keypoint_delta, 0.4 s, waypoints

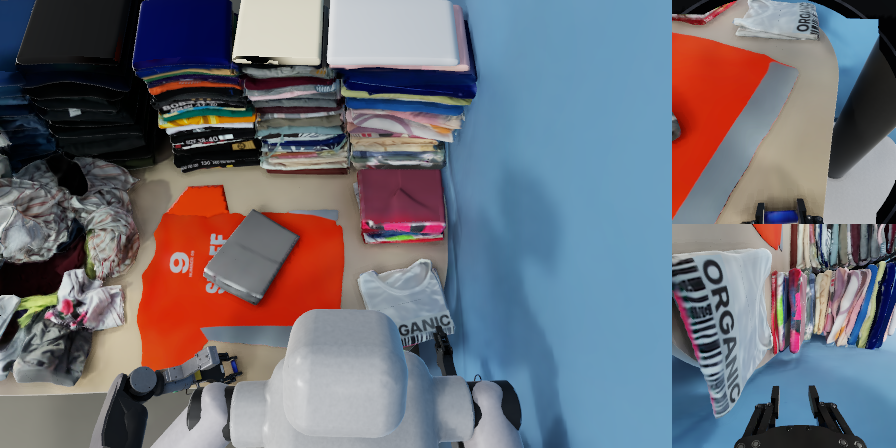R 271 1125 226, -11 23 97, -2 -97 23, 31. L -266 1237 162, 66 70 26, 36 0 -93, 37. Camera 1252, 1 90 43, 100 -1 0

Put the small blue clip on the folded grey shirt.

R500500500500504499500496501 L491457504498489540524489471
